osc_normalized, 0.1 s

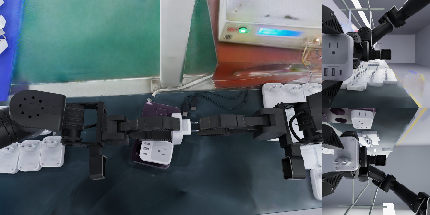R 319 -96 175, 0 100 -1, 0 1 100, 45. L 319 -42 158, 0 -100 0, 0 0 -100, 82. Camera 168 3 757, 32 -1 -95, -3 -100 0

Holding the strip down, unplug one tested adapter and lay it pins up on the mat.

[0.001, 0.023, 0.026, 0.000, 0.000, 0.000, 0.15, 0.000, -0.024, 0.028, 0.000, 0.000, 0.000, 0.25]
